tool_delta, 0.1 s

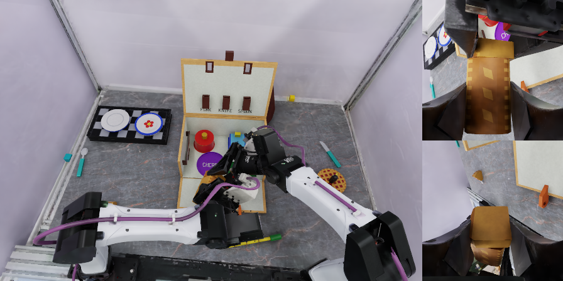R 26 703 342, -75 59 28, 55 80 -22, 49. L 9 697 292, 1 43 90, 75 59 -29, 50. Camera 884, 1 83 55, 100 -2 0

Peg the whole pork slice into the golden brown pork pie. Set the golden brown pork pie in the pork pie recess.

R506480493528501495458 L510495501485502472457
